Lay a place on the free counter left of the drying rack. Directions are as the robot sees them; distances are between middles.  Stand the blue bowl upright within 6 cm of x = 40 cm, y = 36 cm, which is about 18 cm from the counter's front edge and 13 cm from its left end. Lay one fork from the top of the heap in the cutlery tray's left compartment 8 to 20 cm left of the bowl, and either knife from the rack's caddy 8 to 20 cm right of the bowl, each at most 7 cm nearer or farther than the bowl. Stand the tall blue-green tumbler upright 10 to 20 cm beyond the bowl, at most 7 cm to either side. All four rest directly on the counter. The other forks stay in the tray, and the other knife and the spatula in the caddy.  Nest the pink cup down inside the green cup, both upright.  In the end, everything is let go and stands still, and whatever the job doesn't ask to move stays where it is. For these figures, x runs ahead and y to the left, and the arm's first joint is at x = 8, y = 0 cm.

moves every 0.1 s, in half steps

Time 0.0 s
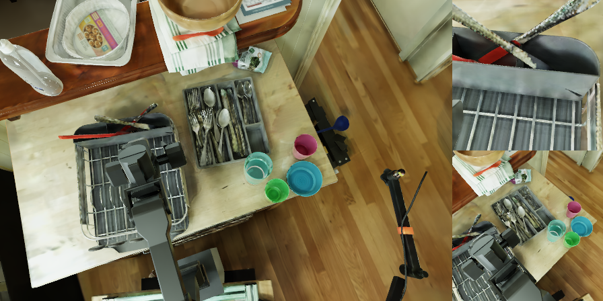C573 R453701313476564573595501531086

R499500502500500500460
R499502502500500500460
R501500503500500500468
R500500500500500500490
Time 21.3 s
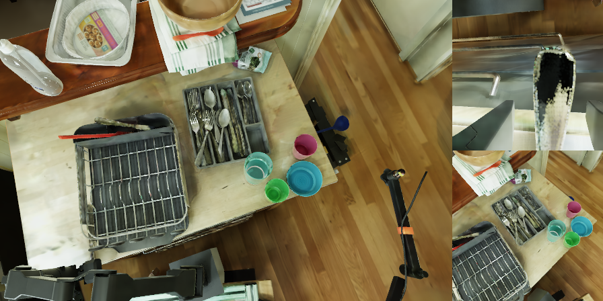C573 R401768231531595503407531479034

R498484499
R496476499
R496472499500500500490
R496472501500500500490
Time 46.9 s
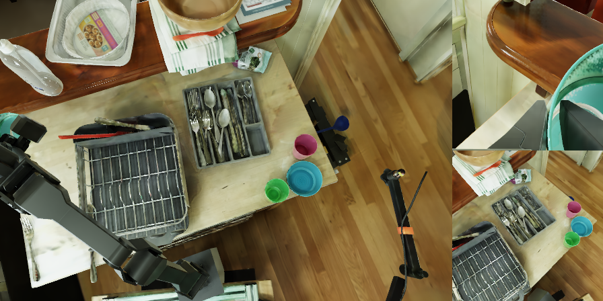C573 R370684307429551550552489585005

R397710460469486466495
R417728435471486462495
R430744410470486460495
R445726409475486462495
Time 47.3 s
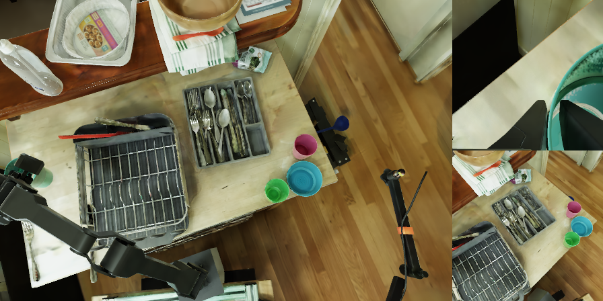C573 R354726294441574532542495591005

R482618454486494478495
R499510497
R503500503
hold
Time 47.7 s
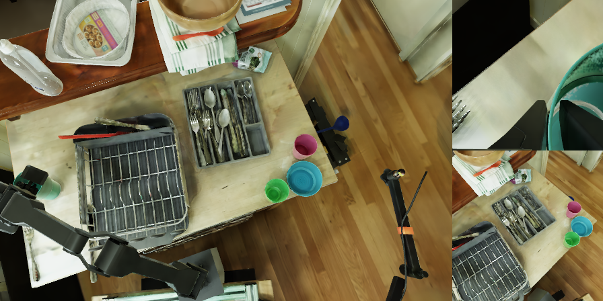C573 R352741288447581525540497592005

hold
hold
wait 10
R500500500500500500523
R498502499500500500523
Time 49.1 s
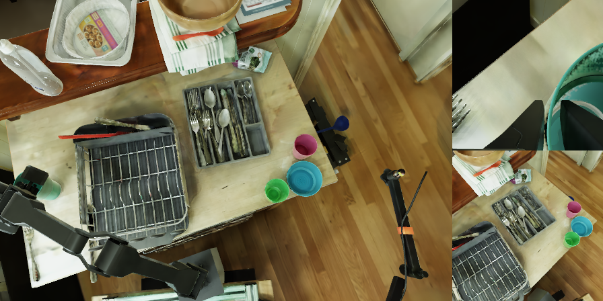C573 R352741288447581525540497592008

R500500500500500500520
R500494500
R504486499
R507476498
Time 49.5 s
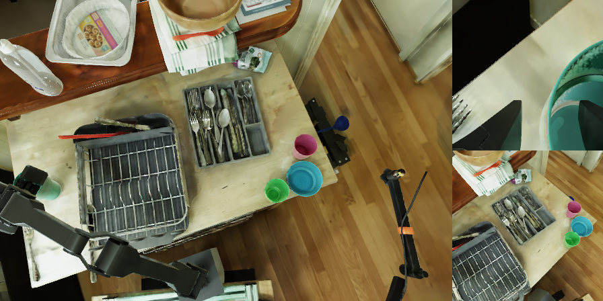C573 R352739288447581525540497592028

R508474494
R508472494
R508474494
R510472497
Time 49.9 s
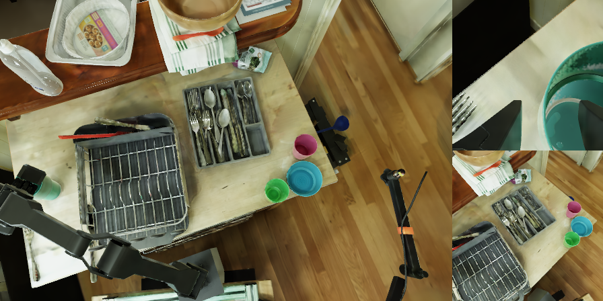C573 R354734287447581525540497592028

R505484498
R501494498
hold
hold
R524484521500508500500
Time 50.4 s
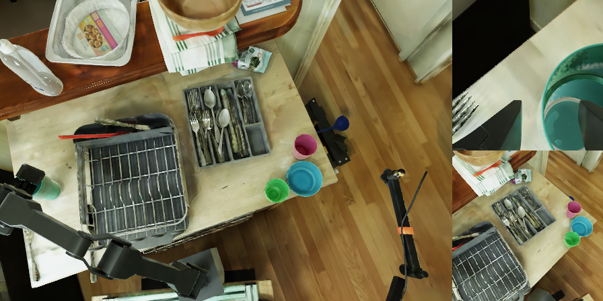C573 R355732287447581525540497592028

R587442566503524497500
R664396606506546496500
R716376611508558496500
R712392580508554496500
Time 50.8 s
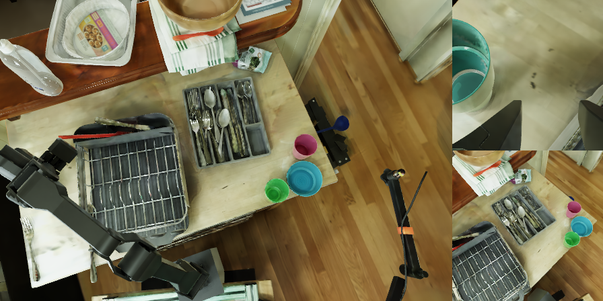C573 R387712306460580544566492575028

R649432541505536498500
R564470512503516499500
R510496501
hold
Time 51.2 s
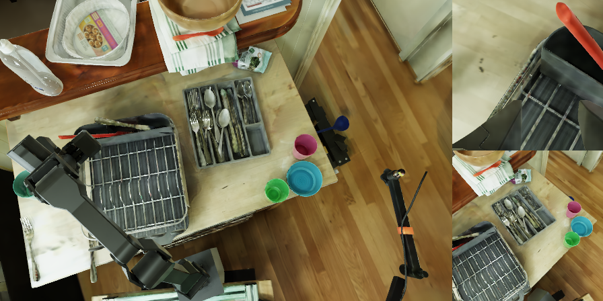C573 R400705309466580549573490567028

hold
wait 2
R506502506
R519506524498506499500
R539514547498516499500
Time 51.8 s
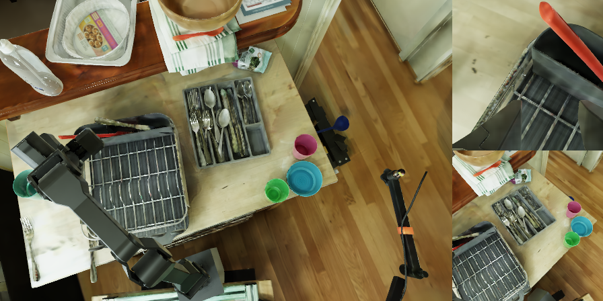C573 R402706311467580550575490566028

R564518571498524499500
R589526590499530497500
R613530603499536497500
R638536609497542497500
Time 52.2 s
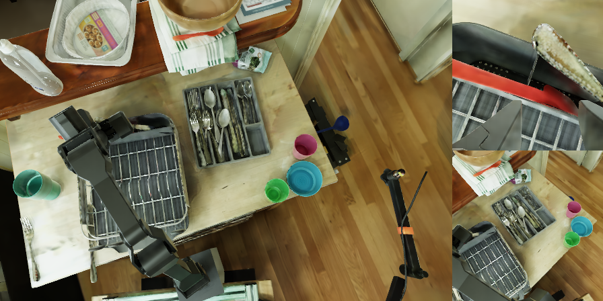C573 R419710327478581554586490549028

R666540608496548499500
R688542599496550499500
R709546587496554499500
R724550569496554499500
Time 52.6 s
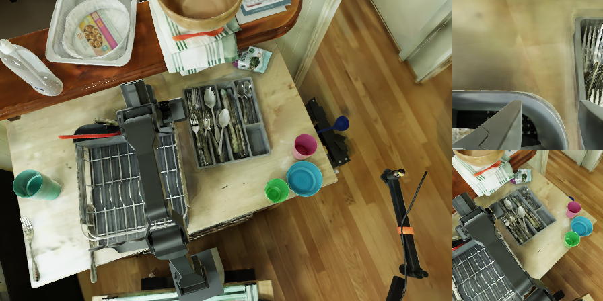C573 R462720349501583556599490512028

R736550546496556499500
R740548522496554501500
R738548498496554501500
R731548476496552501500
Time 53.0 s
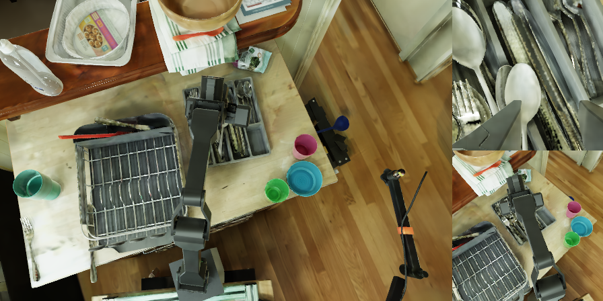C573 R510730351522584549596490475028

R712546457496548501500
R696542443496544501500
R670538436497540501500
R641532437497534501500
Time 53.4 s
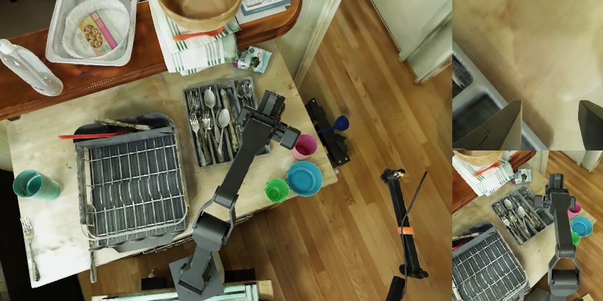C573 R544737341533586539586490450028

R611526441497528501500
R580518454498520499500
R545510473500512500500
R516506491
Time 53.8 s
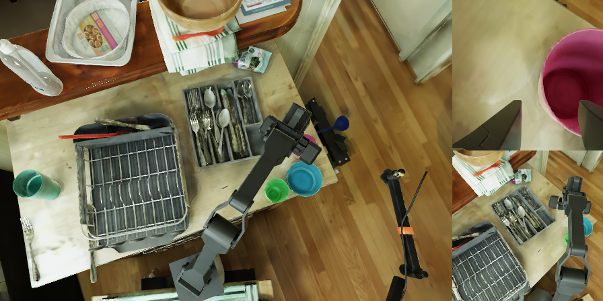C573 R561741332539586533577489437028

hold
hold
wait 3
R512524513
R534572531
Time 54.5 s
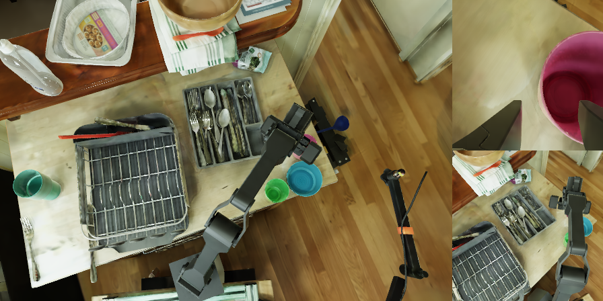C573 R563745333539586533577489437028

R539586535
R521550518
R505510504
hold
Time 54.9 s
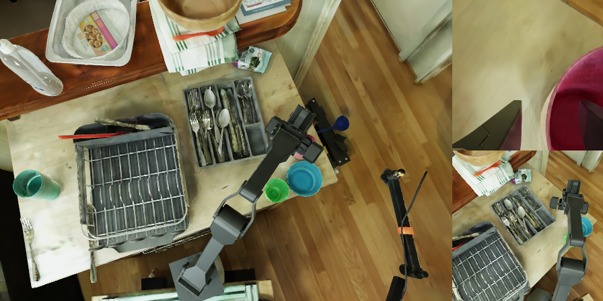C573 R567754336539586532577489437028

hold
hold
hold
R500504500500500500472
R502504501500500500472
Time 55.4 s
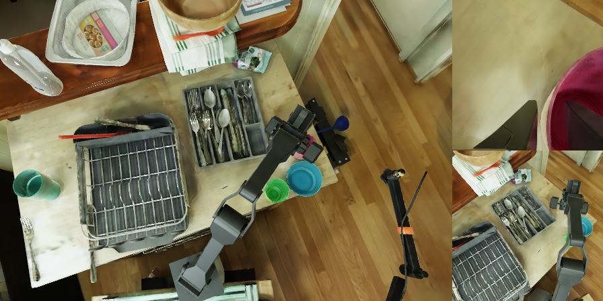C573 R567754336539586532577489437014

R502500501500500500487
hold
hold
hold
R487476502503498497497
